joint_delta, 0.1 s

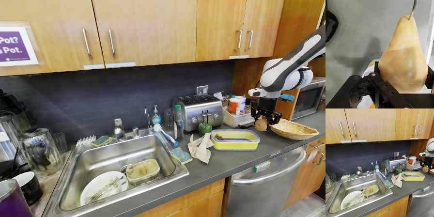R joints 2 -10 -17 -150 -5 141 -102, 410 -106 114, 0 1 -100, -100 0 0, 61. Camera -17 600 485, 89 -30 -34, -34 -94 -6

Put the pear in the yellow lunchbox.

R525505570534521453701460
